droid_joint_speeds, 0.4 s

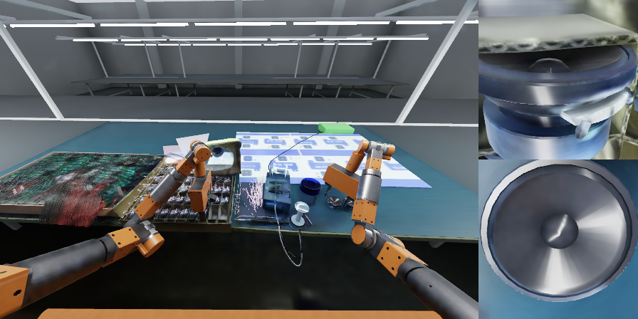R joints 151 -82 -70 -67 -17 127 31, 556 -455 47, 0 0 -100, -85 -53 0, 73. L joints -137 -100 131 -88 -41 133 29, 463 147 72, -18 0 -98, -98 1 18, 62. Torso joints 33. Base. Camera 54 0 612, 83 0 -56, 0 -100 0

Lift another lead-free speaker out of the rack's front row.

[0.05, 0.01, 0.02, -0.13, 0.03, 0.11, -0.03, 0.05, -0.07, -0.01, -0.02, 0.10, -0.04, 0.01, 0.05, 0.80, 0.000, 0.000, 0.000, 0.000]
